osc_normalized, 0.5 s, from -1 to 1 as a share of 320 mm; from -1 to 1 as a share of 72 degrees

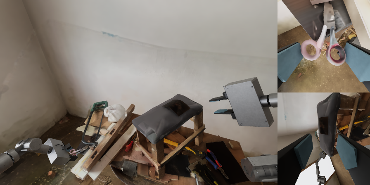R 478 -319 446, 62 44 -64, -52 -38 -77, 44. L 524 408 16, 36 -39 -84, -73 -68 0, 73. Base. Camera 64 2 793, 82 -1 -57, 0 -100 1

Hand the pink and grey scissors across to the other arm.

[0.000, 0.000, 0.000, 0.000, 0.000, 0.000, -0.10, -0.057, 0.062, 0.008, -0.001, 0.001, 0.002, -0.35, 0.000, 0.000, 0.000]
